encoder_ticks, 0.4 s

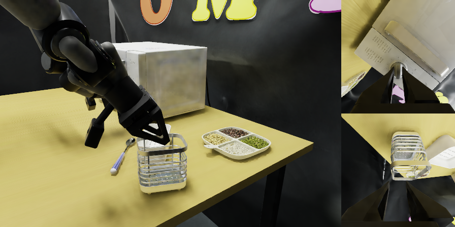R joints -73 74 -100 -111 -69 4 -37, 414 -309 130, 58 -19 -79, 33 94 2, 39. L joints -77 9 -116 -86 -92 -2 -85, 511 55 133, 93 30 -21, -3 64 77, 18. Camera 176 -694 332, 53 78 -33, 83 -56 0
1219,2887,914,784,1264,2098,1632,39,1171,2149,732,1073,997,2030,1086,18

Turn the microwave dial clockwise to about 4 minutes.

1132,2974,883,682,1283,2047,1586,40,1180,2160,743,1066,981,2023,1092,34
